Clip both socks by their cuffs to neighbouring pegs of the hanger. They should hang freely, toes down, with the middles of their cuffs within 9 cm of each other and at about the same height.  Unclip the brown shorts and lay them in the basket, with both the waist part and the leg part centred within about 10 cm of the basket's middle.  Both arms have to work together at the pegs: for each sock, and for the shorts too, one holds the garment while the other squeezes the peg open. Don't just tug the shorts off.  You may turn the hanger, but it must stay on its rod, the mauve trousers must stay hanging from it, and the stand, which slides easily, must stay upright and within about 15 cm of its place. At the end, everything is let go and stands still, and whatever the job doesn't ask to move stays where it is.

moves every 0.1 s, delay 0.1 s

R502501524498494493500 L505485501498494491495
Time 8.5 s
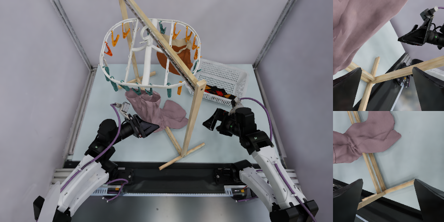C560 R548699349459559569584554504086 L483684342581511558544422455085

R503502549495488485500 L510470501497487482495
R503501574496481481500 L515454503496482473495
R501496587500474482500 L513442508497477467495
R500493587507468486500 L506435518497471464495
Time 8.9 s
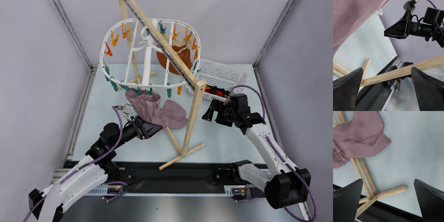C560 R549704363463573557590543504086 L489679339579505561536416459080

R500486586513465491500 L501431524497467463495
R498489585516463494500 L495428528498464463495
R497496582515463496500 L490421529499461463495
R496503579516462499500 L482420529499458464495
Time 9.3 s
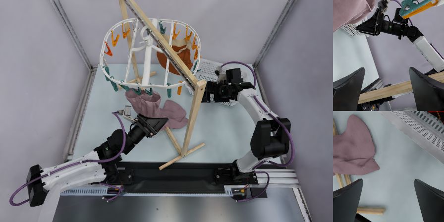C560 R551706392456575550590532531086 L495667341563491577523408470074

R495506578518462501500 L477423527497457466495
R493511574522460501500 L473433524495459469495
R492515570526458501500 L471443521492462472495
R488519559530456499500 L473461514494472479495
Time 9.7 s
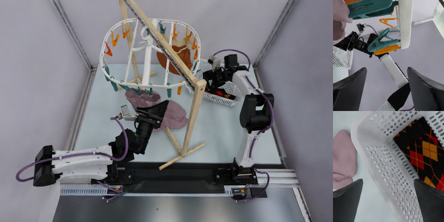C560 R551712418442569544575523562086 L495648349528480594508403477068

R486521551532455498500 L478477508496482486495
R488511528525466499500 L482488502498491493495
R491498513517477501500 L489491500499495496495
R494488499509487502500 L495493499500498499495
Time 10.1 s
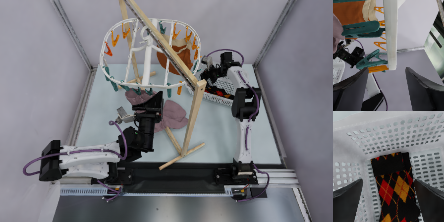C560 R549723434431562537549503587086 L491642352507482598498402482062

R495481499507492503500 L498493498500499499495
R496482500505495504500 L500494498500500500495
R496482500504496504500 L501495498500501500495
R496483500503497504500 L501498499500501501495
